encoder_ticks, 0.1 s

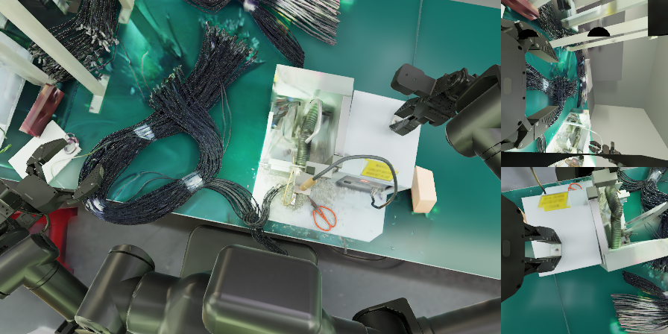R joints 53 -126 -53 -99 -46 47 62, 513 -297 182, 6 12 -99, 97 -23 3, 33. L joints 26 8 76 -137 24 41 -79, 269 453 228, 89 -37 -26, -38 -92 -2, 108. Camera 155 27 992, 19 4 -98, 20 -98 0
2648,615,1449,921,1527,2587,2752,33,2343,2141,2917,488,2315,2517,1148,108

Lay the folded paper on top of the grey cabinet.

2648,614,1448,924,1528,2586,2754,71,2343,2141,2917,488,2315,2517,1148,107
